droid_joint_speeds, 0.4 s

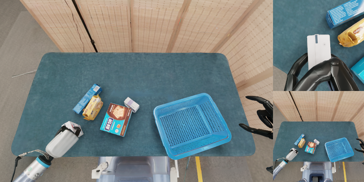R joints 10 -45 5 -94 -94 94 24, 360 -387 335, 44 66 -60, 71 16 69, 100, tips -26 71 136, -32 156 134, -34 78 85, -46 79 69, -62 78 62. L joints -23 -68 20 -99 98 82 74, 292 321 111, 37 22 -90, 56 -83 3, 39, tips 21 94 116, 39 128 134, 37 79 83, 48 81 66, 63 82 57. Camera 263 -12 733, 38 1 -92, 3 -100 1

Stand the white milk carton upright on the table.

[0.00, 0.00, 0.00, 0.00, 0.00, 0.00, 0.00, 0.00, 0.000, 0.000, 0.000, 0.000, 0.000, 0.000, 0.000, 0.000, 0.000, 0.000, 0.000, 0.000, 0.000, 0.000, 0.000, 0.07, -0.18, -0.01, 0.27, 0.03, 0.02, 0.10, 1.00, 0.000, 0.000, 0.000, 0.000, 0.000, 0.000, 0.000, 0.000, 0.000, 0.000, 0.000, 0.000, 0.000, 0.000, 0.000]
